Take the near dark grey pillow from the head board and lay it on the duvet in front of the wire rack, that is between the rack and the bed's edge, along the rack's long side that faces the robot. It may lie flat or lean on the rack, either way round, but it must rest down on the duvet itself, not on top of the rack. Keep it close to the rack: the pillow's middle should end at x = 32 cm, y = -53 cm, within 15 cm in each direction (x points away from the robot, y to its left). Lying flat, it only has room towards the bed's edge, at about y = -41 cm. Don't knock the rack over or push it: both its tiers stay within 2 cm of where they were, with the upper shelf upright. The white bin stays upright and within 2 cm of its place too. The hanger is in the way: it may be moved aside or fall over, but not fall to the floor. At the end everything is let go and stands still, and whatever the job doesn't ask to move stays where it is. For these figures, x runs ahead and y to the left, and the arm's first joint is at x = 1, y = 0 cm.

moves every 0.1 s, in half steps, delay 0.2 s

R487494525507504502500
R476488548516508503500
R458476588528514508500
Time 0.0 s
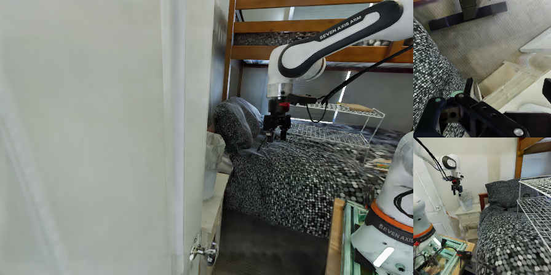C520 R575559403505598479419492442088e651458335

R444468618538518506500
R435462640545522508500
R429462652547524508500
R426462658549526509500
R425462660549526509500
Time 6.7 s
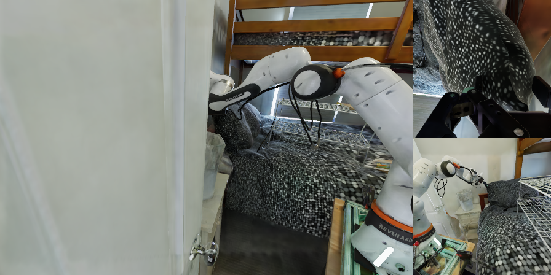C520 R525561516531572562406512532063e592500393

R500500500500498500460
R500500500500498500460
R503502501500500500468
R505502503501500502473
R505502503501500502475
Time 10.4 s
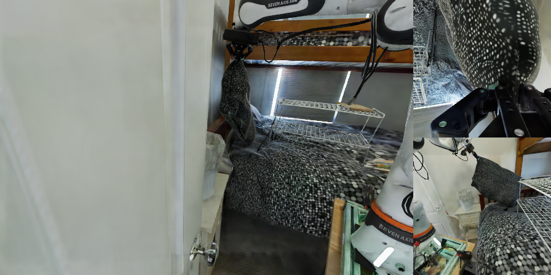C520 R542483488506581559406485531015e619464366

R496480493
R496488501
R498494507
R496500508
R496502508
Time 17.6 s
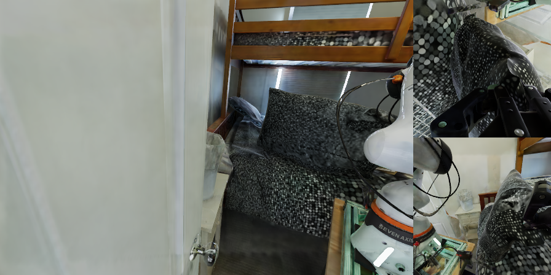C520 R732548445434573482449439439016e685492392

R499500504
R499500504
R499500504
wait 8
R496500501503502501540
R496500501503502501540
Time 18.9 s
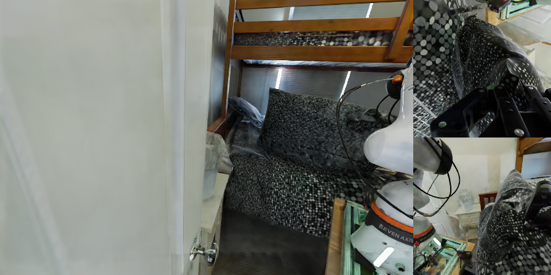C520 R733548445434573482448439440016e685492392

R496500501501500502540
R483494493503496508535
R481492494501494510526
R479492494501494510518
R481492494503494508509
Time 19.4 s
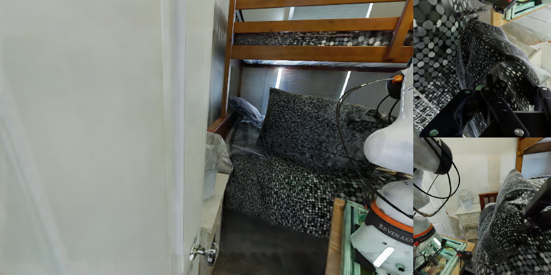C520 R735549446436576484445441441046e686492392

R484494497503496508500
R489496497502496506500
R491498499
R496500499
hold
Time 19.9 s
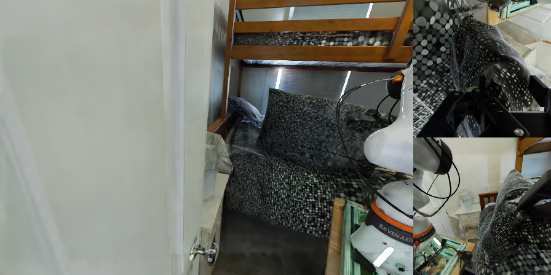C520 R733548445434573483448439440060e686492392

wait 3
R506480504505502496500
R509458508513504494500
R513420513521504489500
R515388514528506482500
R501356508534506476500
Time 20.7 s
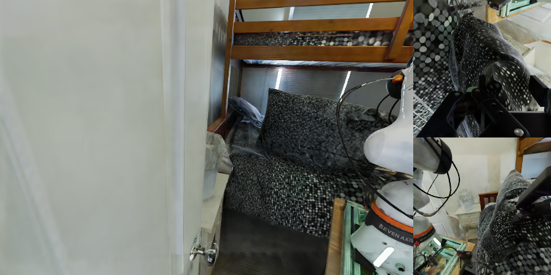C520 R732546446434573484449440438060e685491391

R481338500537506473500
R449338487535506472515
R423350473531504473515
R410378465523504475526
R407404462518504479517
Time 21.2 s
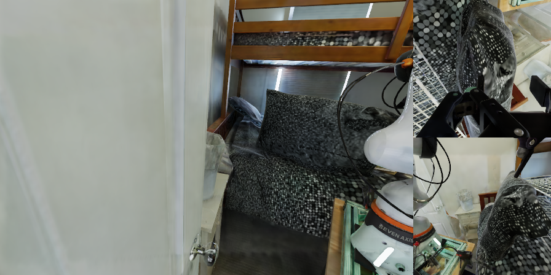C520 R732523448443582498442458430063e678479384

R419432466514504485514
R433452470511504488508
R460478480508506491500
R482498489504506492500
R496508495502506493500
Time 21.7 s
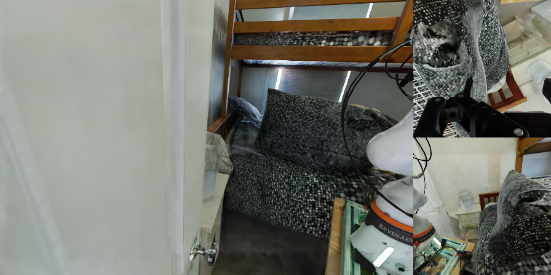C520 R716501442453588508440474425089e662463364

R504512499500506494500
R507510502500506494500
R507506502500506494500
R504502501500506494500
hold
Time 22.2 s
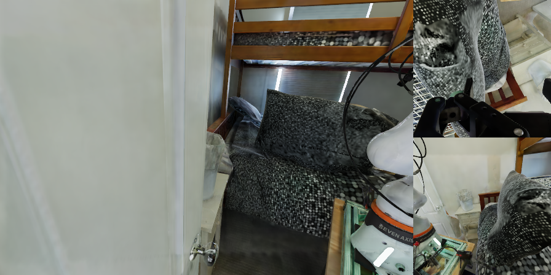C520 R714501441454588510439476425089e659461358

R499496498
hold
hold
hold
R503504503
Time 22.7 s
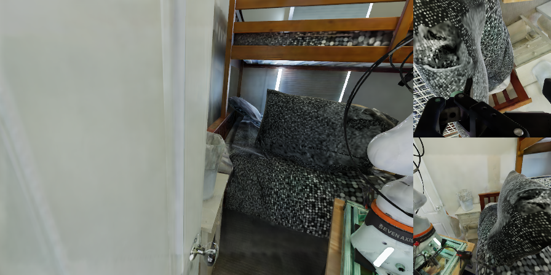C520 R714501441456589511437478426089e658460356

R503502503
R503502503
R503500503
R503500503
R503500503
R503500503
R503500503
R503500503
R503500503
R503498501
R503496501
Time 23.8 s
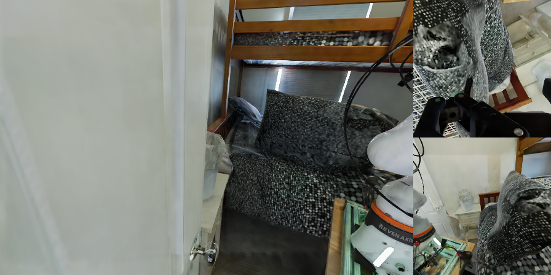C520 R714501441456589511436478426089e658460356

R503496501
hold
hold
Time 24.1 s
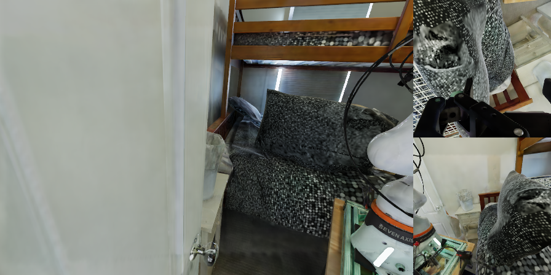C520 R714501441457589511436478426089e658460357

done
